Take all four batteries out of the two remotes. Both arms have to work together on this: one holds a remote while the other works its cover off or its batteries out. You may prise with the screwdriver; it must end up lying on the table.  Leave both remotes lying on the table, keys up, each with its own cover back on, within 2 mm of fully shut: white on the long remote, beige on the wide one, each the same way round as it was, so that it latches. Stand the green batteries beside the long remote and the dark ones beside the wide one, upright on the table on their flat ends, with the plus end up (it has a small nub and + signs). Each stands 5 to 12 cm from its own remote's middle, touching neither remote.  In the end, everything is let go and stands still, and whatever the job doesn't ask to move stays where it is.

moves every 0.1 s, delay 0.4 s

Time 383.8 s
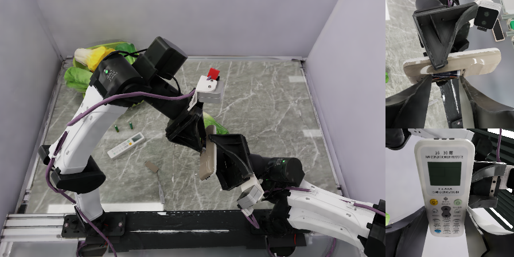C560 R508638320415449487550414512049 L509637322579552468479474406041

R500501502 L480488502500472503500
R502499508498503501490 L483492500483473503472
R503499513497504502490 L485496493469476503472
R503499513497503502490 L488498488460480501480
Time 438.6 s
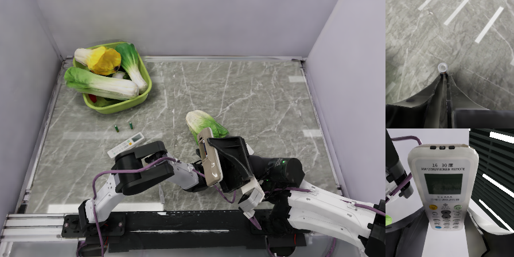C560 R508639318415451484548413512049 L549734356573535559561506421009

L498513501
L498512502
L498510502
L498509502
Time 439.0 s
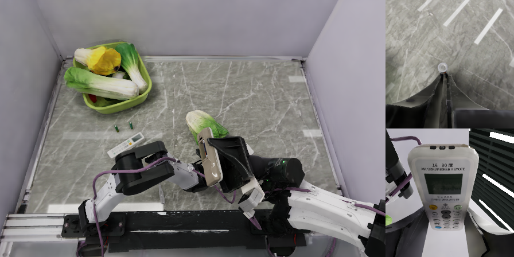C560 R508639318415451484548413512049 L549734356573534559561505421009

L498508501
L498508501
L498508502
L498507502
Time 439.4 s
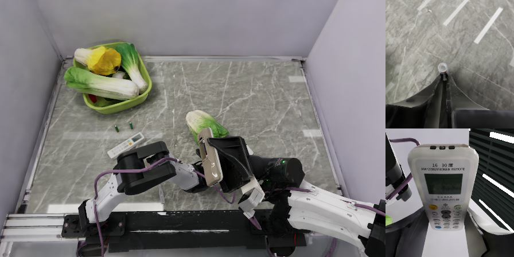C560 R508639318415451484548413512049 L549736356573535559561505421009

L498507501
L499504501
L499504500
L499504500
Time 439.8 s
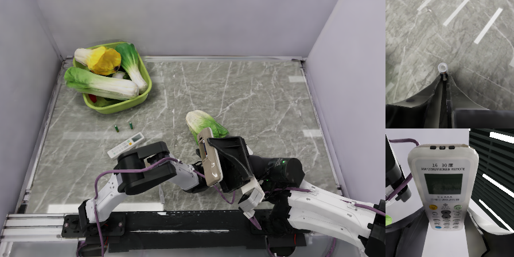C560 R508639318415451484548413512049 L549737356573534559561505421009

L499504500
L499504500
L499504500
L499504499
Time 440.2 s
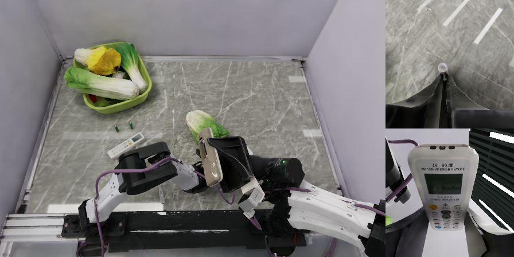C560 R508639318415451484548413512049 L549737356573534559561505421009

L499504499
L499504499
L499504500
L499505500
L499505500
L499505500
L499505499
L499505499
L499505499
L498505500
L498505500
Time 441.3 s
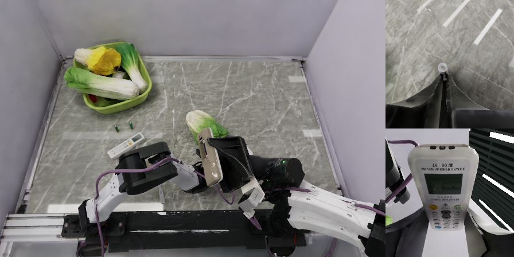C560 R508639318415451484548413512049 L549737356573534559561505421009

L498505499
L498505499
L498505499
L498505500
L498505499
L498504499
L498504499
L498503499
L498502499
L498502500499500501514
L498502500499500501508
L498502499499500501505
L499502497
L498502498
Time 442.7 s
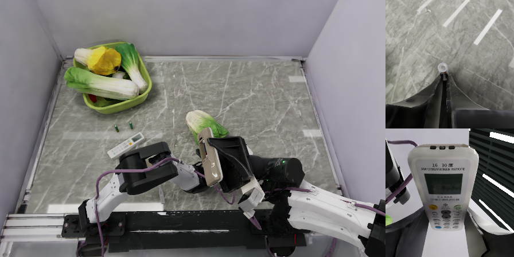C560 R508639318415451484548413512049 L550737356573533559561505421010

L498502499
L498502499
L498502498499501501516
L498501499499501501516
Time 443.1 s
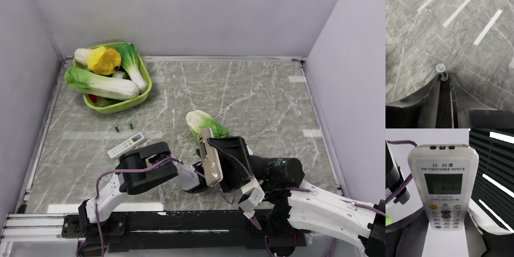C560 R508639318415451484548413512049 L550737356573533559562504421016

L499501498499501501512
L499501497
L500501497
L499501497
L499501497
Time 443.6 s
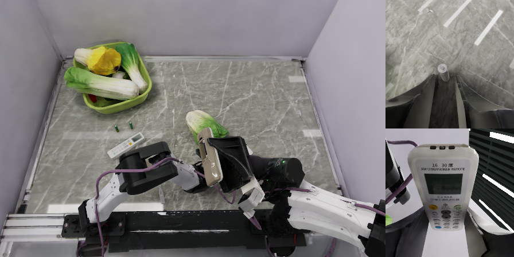C560 R508639318415451484548413512049 L550737357573533560562505422031

L499501497
L499501497
L499501497
L499501497
L499501497
L499501497
L499501498
L499501498
L499501498
L499501497
L500501497
L500501497
L492488491
L485476485
L481453486
L484430492
L492408512503496494500
L500387532506493488500
L499379551508491484500
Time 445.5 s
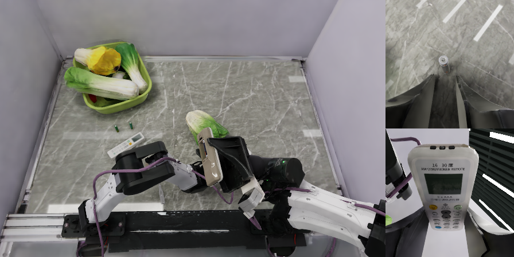C560 R508639318415451484548413512049 L546737354572539558561505421031

L496377566509489483500
L485380570509488484517
L479382565510489485517
L474381557511490485512
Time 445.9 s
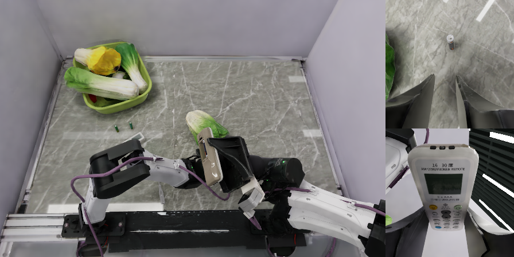C560 R508639318415451484548413512049 L538726352567551554559508420031

L469379552512491485500
L462377547513491486500
L457377544514491486500
L451378537515491486500
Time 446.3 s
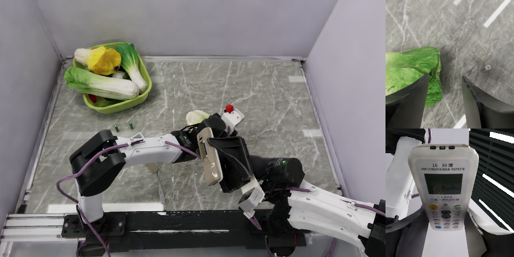C560 R508639318415451484548413512049 L529705371560551561569505428048

L447380531515491487500
L442382523515491488500
L439383517516491488500
L435386509517491489500
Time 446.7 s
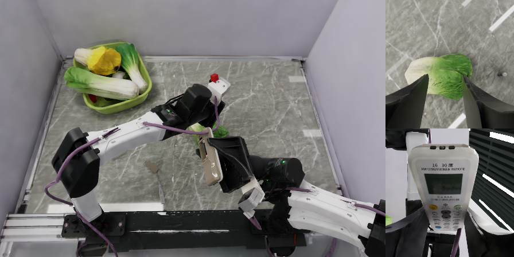C560 R508639318415451484548413512049 L515685382555552566576503435048

L432389502517491490500
L436392489516494491500
L440394478516496491500
L473409458513508493500
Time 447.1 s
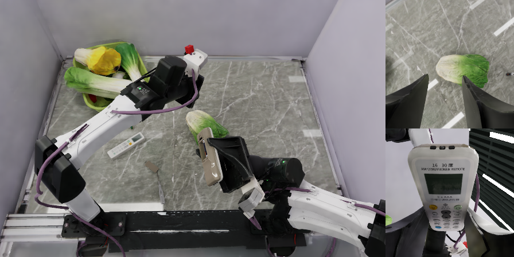C560 R508639318415451484548413512049 L497666387549551570581502442048

L504424442510518495500
L530440431507527497500
L543453426505531497500
L541462426504532498500
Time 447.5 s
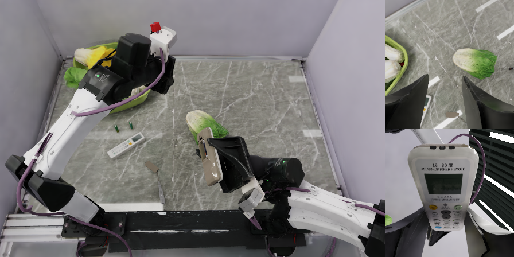C560 R508639318415451484548413512049 L480649382546551572584500446048

L536467428503532498500
L528467427503532497500
L522466424503532496500
L514467425503531495500
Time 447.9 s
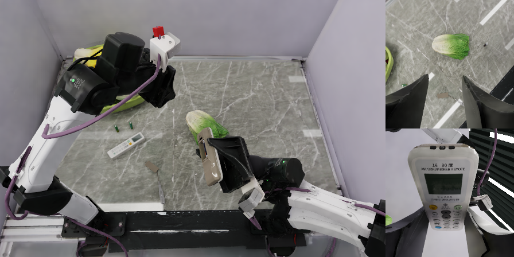C560 R508639318415451484548413512049 L487639360562556555567497426048

L509469427502530494500
L513478447503525493500
L520485465503521492500
L530490490505513489500
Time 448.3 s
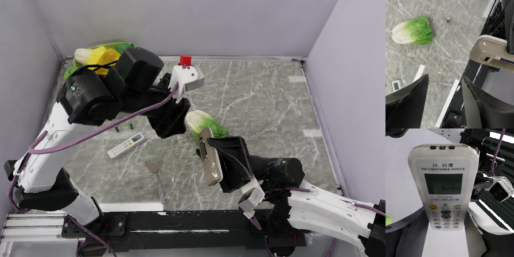C560 R508639318415451484548413512049 L496638334571566525539492408048

L538491506507507487500
L535486513509503485500
L533474513511502481500
L529467512512502479500
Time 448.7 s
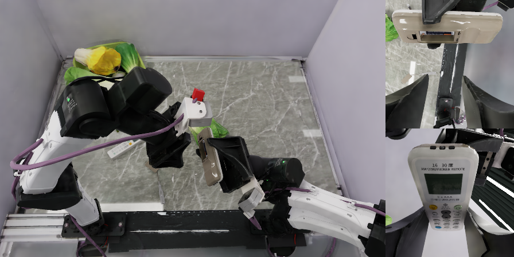C560 R508639318415451484548413512049 L497639314570571500515486402048

L525465512512501479500
L524466512512501479500
L524466512512501479500
L523467511511501480500
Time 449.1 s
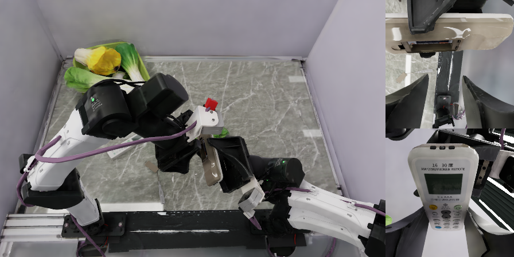C560 R508639318415451484548413512049 L500645314566575495513483402048

L519470510510500482500
L516473509508500484500
L513476508507499487500
L512482507505499490500
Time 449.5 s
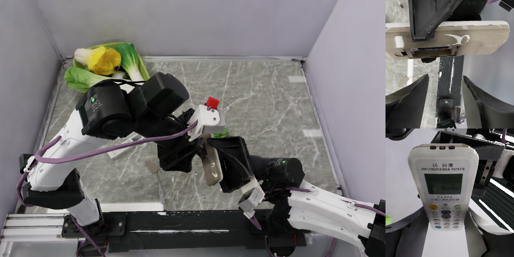C560 R508639318415451484548413512049 L502643315569572497511485402048

L511489506503499493500
L510492504502500495500
L507495503501500497500
L504498501
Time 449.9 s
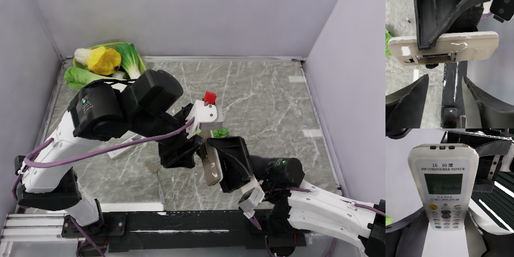C560 R508639318415451484548413512049 L503639316575567500509489401048

L502501501
L501503501
L501504500
L501504500
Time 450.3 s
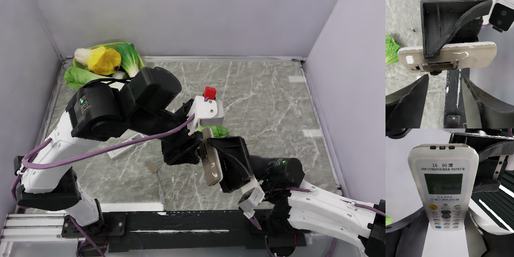C560 R508639318415451484548413512049 L505636317578562502509492401048

L501504500
L500504500
L499502500
L498501499
L498501499
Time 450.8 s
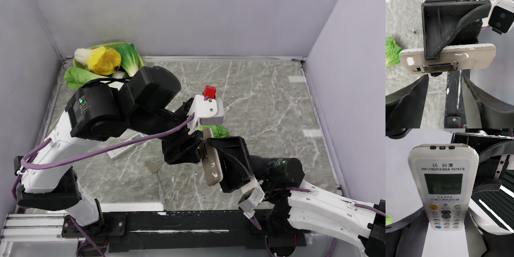C560 R508639318415451484548413512049 L506636317579562502509492401048

L498501499
R500500500496498500490 L496500499
R499500501492496499490 L494499499501500500500
R499499501485491497490 L492498499503500500500
R499499501478488496490 L490497499505501499500
R498498501470484495490 L488496501507501499500
R497500502465481493490 L486496500508501499500
